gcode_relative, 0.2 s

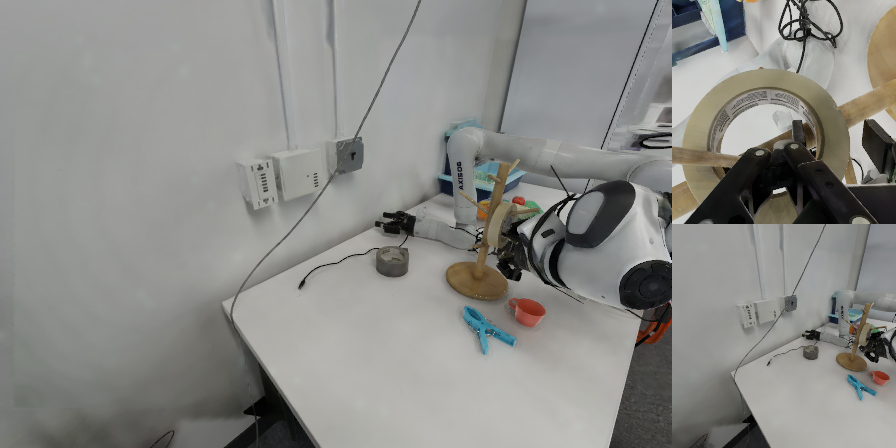R 631 -195 155, 69 -61 -39, -9 46 -88, 47. Camera 433 477 534, 70 -54 -46, -63 -77 -5

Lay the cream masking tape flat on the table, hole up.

G91 G1 X0.4 Y-0.9 Z-0.2 A0.0 B0.0 C0.0 S46.6
